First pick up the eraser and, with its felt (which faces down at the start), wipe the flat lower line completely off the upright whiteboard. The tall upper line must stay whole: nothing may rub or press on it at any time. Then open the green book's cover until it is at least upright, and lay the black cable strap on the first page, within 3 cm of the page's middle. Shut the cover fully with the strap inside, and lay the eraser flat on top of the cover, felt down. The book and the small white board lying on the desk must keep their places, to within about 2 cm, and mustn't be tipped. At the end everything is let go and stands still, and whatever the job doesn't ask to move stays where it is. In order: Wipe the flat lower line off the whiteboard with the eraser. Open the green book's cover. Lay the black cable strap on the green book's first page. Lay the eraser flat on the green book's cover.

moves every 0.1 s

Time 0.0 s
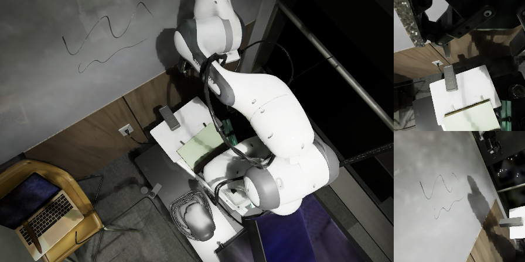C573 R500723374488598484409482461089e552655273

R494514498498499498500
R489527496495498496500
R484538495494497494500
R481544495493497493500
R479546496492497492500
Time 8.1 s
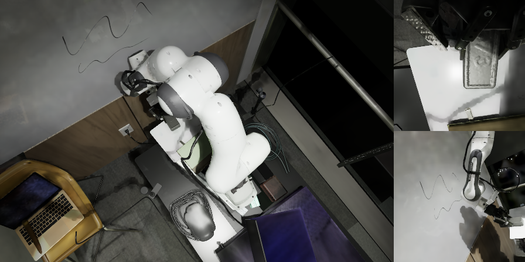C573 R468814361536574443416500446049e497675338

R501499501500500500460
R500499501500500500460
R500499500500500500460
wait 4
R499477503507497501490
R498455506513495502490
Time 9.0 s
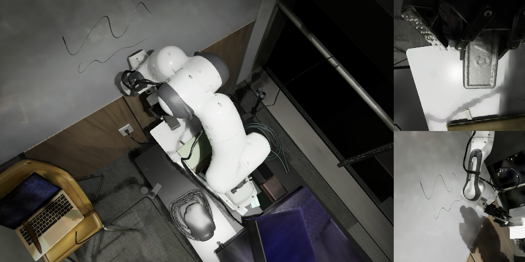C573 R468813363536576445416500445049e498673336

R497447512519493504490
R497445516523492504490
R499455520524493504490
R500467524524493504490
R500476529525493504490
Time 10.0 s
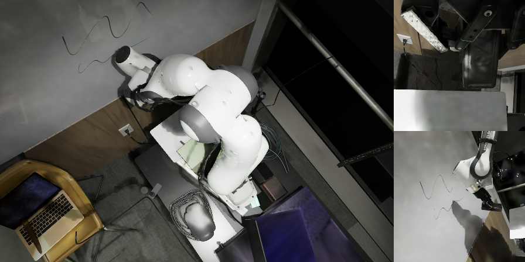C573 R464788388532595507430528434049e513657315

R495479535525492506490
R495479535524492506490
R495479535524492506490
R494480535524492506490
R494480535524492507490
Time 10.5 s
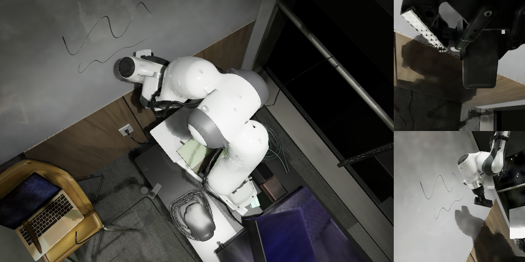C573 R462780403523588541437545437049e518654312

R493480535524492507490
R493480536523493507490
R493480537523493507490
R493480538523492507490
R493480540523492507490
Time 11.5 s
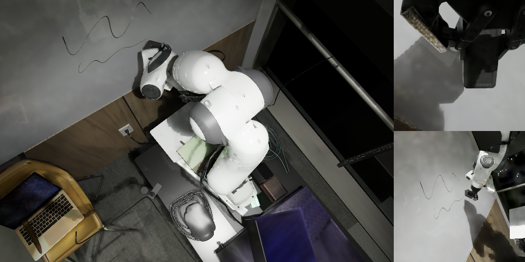C573 R458765429498553585442569456049e520655314

R484499529509498503490
R484501526506499502490
R485502523505499502490
R485502522504500502490
R487502520504500501490
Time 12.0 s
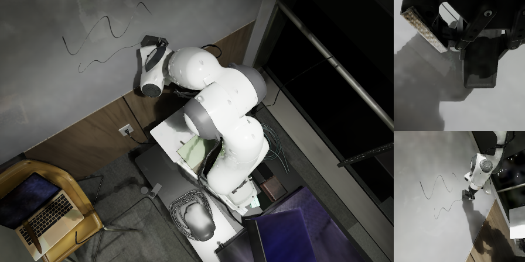C573 R455763435496547588442570459049e516656317

R488503518503500501490
R488504517
R488504517
R488504517
R490505515
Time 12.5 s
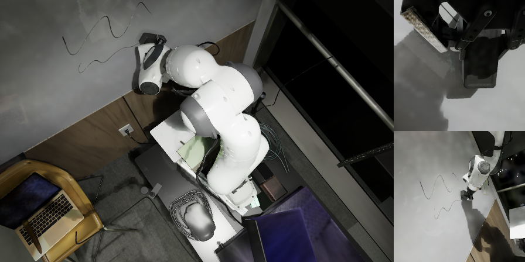C573 R453763438495546589442571460049e514657319

R492505512
R493506510
R494505509
R494505509
R494505509
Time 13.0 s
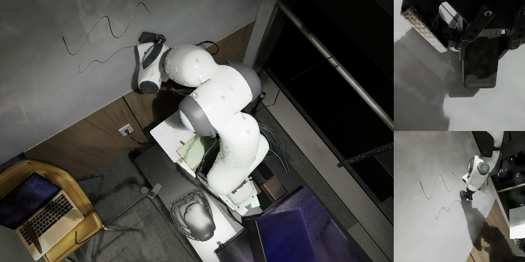C573 R452763439495545589442571461049e514658320

R495505508
R496504505
R496502504
R496499504
R496498504
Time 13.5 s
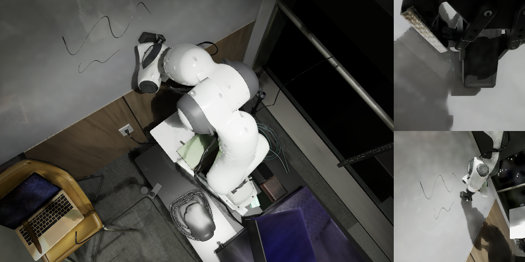C573 R452765440495546589441571461049e513659321

R497498503
R497498503
R497498503
R497498503
R497498503
R497498503
R497498503
R491498500
R485498497
R480497494
R474497492
R470496489
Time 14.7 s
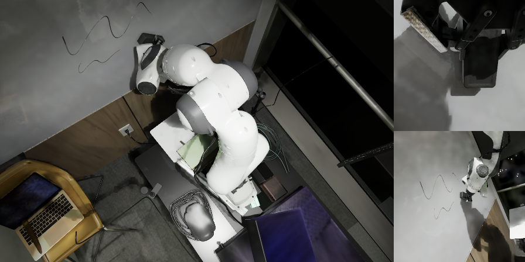C573 R450766439496546589440570461049e512659321

R467495489
R462493486
R458491483
R455490481
R453490480
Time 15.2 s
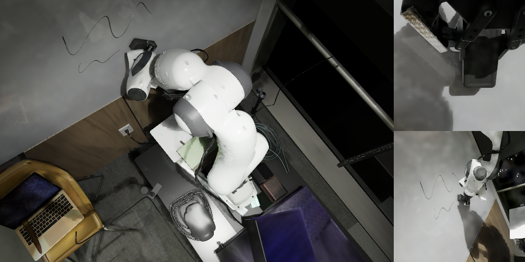C573 R441767432496546589440570461049e509659320

R453490480
R454490481
R454490481
R455489481
R455489482
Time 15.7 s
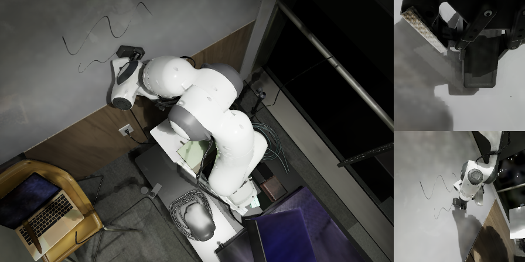C573 R427766424495546589440570461049e505660319

R456488482
R456486482
R456484482
R457480482
R457478483
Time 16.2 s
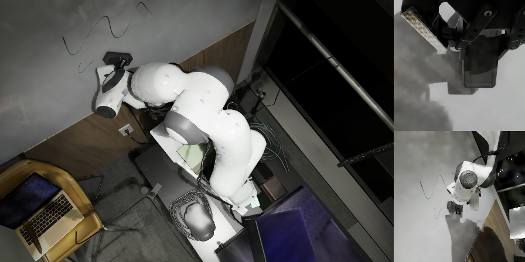C573 R414765415495546589440570461049e501662317

R458475483
R459474484
R459474484
R459475484
R459478483
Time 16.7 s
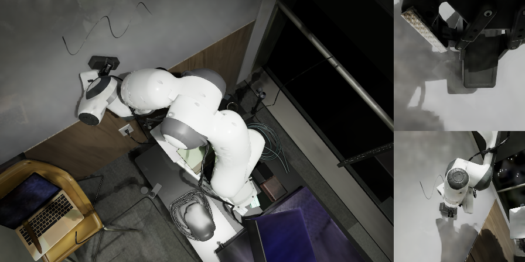C573 R402759407495546589440570461049e497663315

R458481483
R458485483
R459488483
R461491485
R465492487
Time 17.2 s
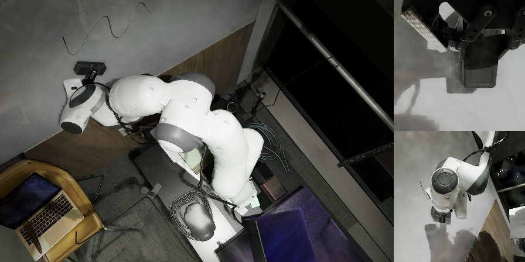C573 R389756398495545589439570461049e492666314

R469493490
R477493495
R480493497
R482492498
R482492498
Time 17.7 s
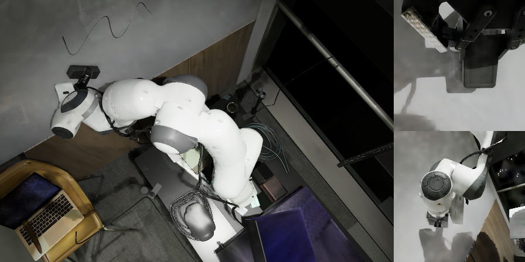C573 R384757395495545589439570462049e488668314

R482492498
R483492498
R483492498
R483491498
R485491499
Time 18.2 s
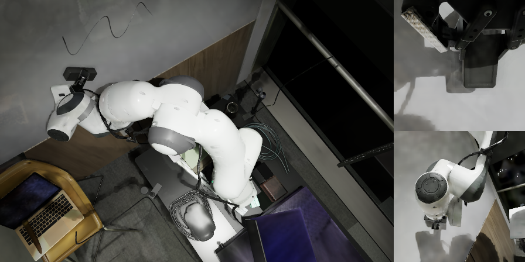C573 R381757393495545589439570462049e486669313

R487492501
R490492503
R491492504
R491492504
R491492504
R491492504
R491492504
R491492504
R491492504
R491492504
R491492504
R491492504
R491492504
R502496494499499497490
R512501484498499497490
R513501484498499497490
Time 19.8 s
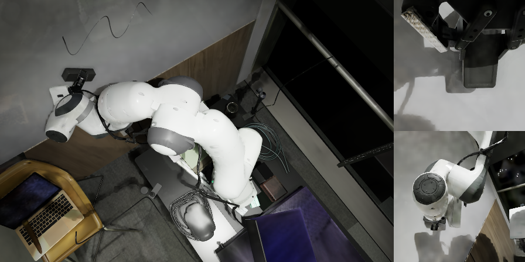C573 R380757391495545589439570462049e486670313

R526508478492502496490
R538514474486504494490
R539512476486504494490
R544511475483504493490
R549512474480504492490
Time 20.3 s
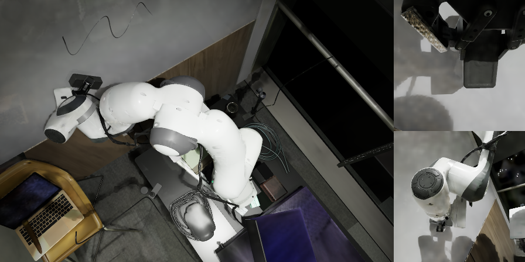C573 R387763386503557582439566456049e488668313

R545510477482503493490
R547511476481502493490
R549514474479503493490
R545512475481502494490
R546513474481503494490
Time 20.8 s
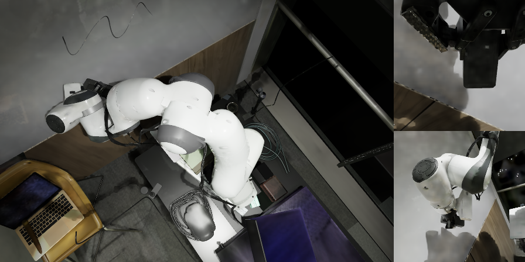C573 R399770380512573567439559447049e493664313

R548514472479503494490
R543512474482502494490
R545512474481502495490
R547513472479503495490
R543511474481503495490
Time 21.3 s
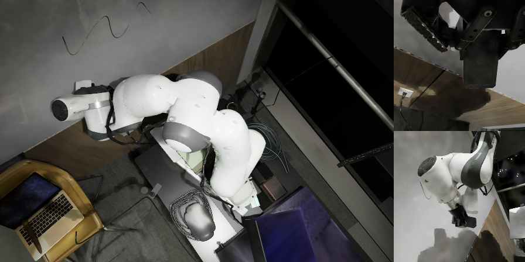C573 R411777373522585547438550439049e497662313

R544511474481503495490
R546512472479504495490
R542510474482503496490
R545510474481503495490
R548511472480504495490
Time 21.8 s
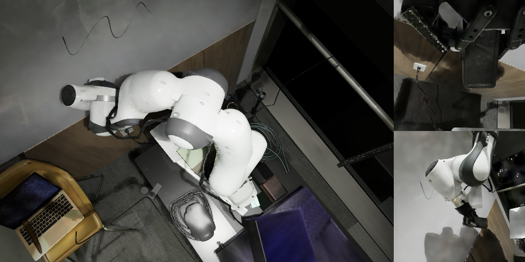C573 R422784367528592526435538434049e500661315

R544507474482503495490
R546508473481504495490
R548509471479504495490
R542506473482504495490
R544507472481504495490
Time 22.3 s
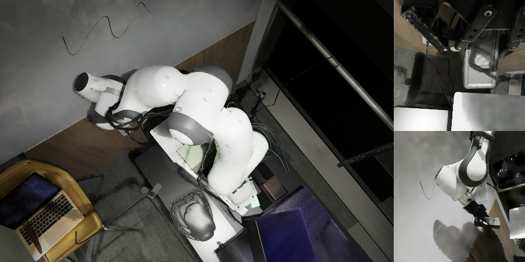C573 R434791361535594502432527432049e502661317

R545509470479505495490
R540508473481504496490
R541511473480504496490
R542513472479505496490
R537511474481505496490
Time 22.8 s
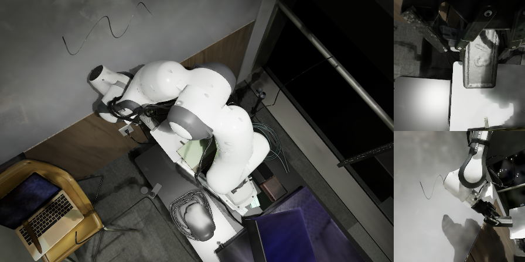C573 R447796354540589479429516432049e503662321

R538513474480505496490
R540514473478506496490
R535511475481505497490
R534514476482505497490
R530514477484505497490
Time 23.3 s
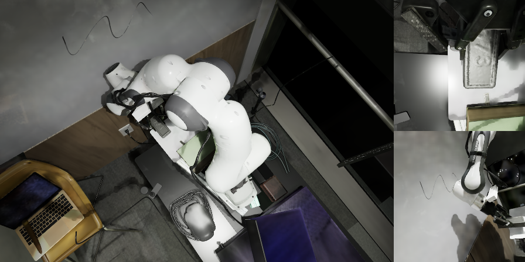C573 R458803348542581459425506435049e502665327

R526511478486504498490
R519512482489503499490
R514511485492502500490
R510510487494501501490
R507508489496501501490
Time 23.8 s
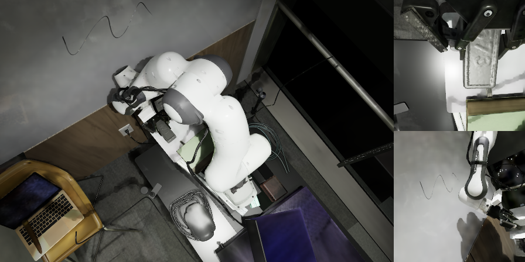C573 R463809345544575450423503436049e500669332

R505507491497501502490
R504504493498501502490
R503504494498501502490
R503505495498501502490
R503506495498501502490
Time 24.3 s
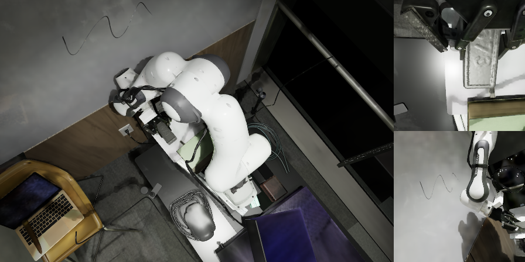C573 R464813344544574449423502436049e499670334

R503505496498501502490
R503502496
R502500497
R502500497
R502500497
R502500496
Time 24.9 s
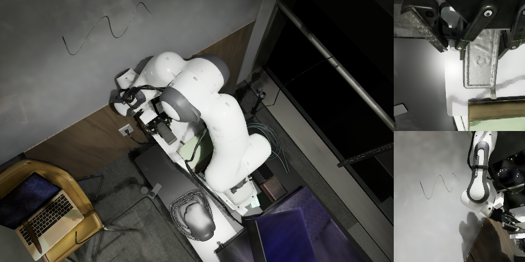C573 R464814343543574449423501437049e498671334

R502500496
R502500496
R502500496
R502499496
R502499497
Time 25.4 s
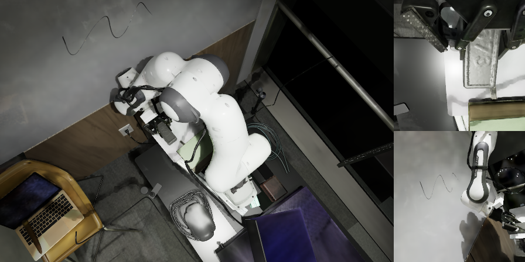C573 R464814343542574448422500437049e498671334

R502499497
R502499497
R502499497
R502499498
R502499499
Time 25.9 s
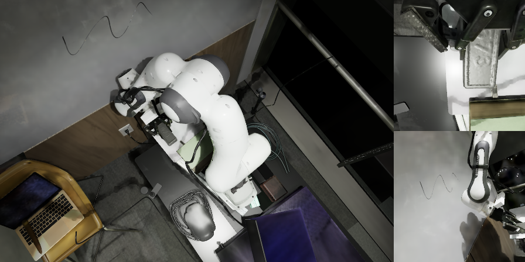C573 R464814342542574448422500437049e498670333

hold
hold
hold
hold
R500499501500500500527
R500499501500500500527
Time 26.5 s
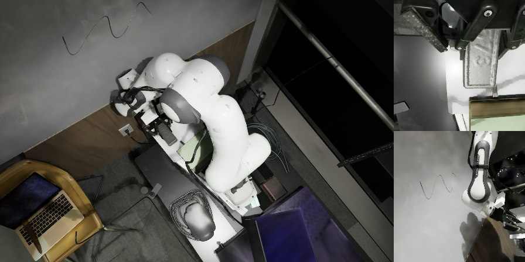C573 R464814342542574448422500437053e499670333

R501482502500500500527
R501465502500500500520
R514461507498499498511
R528462511495498495500
R530471511494498495500
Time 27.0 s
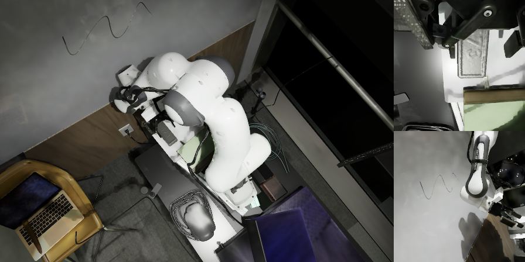C573 R468806343544572447423500436076e502667330

R538483513492497493493
R544491513491497492493
R545495512491496491494
R546499511490497490483
R546502510489498489483
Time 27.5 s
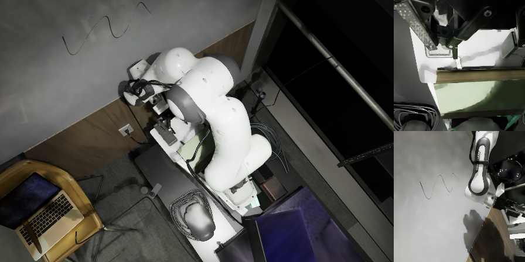C573 R484803346550563441424500435065e504667333

R544503510488498490483
R540506509489498491479
R533507509491498492488
R527506508492498492489
R521504508493498493500
